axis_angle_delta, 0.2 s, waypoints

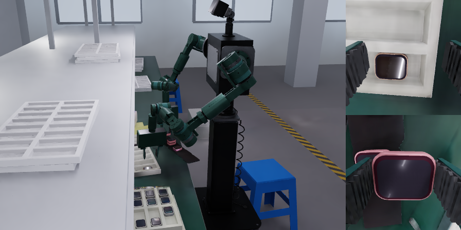R 273 -159 93, 0 12 -99, 92 38 4, 50. L 385 126 84, 6 -21 -97, -98 -21 -1, 63. Camera 435 1775 920, -10 -93 -34, -99 10 0

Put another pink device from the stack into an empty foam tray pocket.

right position: 4.5 2.0 0.3; rotation: 0.77 -0.36 -0.52 5.8; gripper: 3.9
left position: -3.9 -4.8 0.1; rotation: -0.54 -0.09 0.84 3.1; gripper: 6.4
